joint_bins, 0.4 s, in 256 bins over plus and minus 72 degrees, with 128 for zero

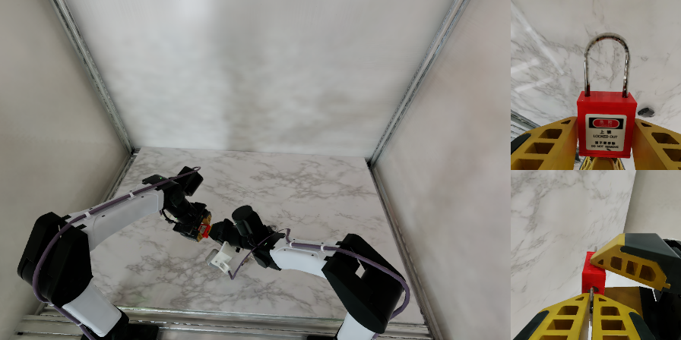R joints 51 100 51 18 -16 -113, 274 89 126, 33 81 -49, -3 53 85, 2. L joints -24 96 72 -55 15 -97, 288 119 112, 4 -33 -94, 94 -31 15, 38. Camera -86 -49 825, 67 2 -74, 5 -100 2

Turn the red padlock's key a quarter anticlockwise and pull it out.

127 126 127 127 127 134 0 127 128 128 128 125 127 0
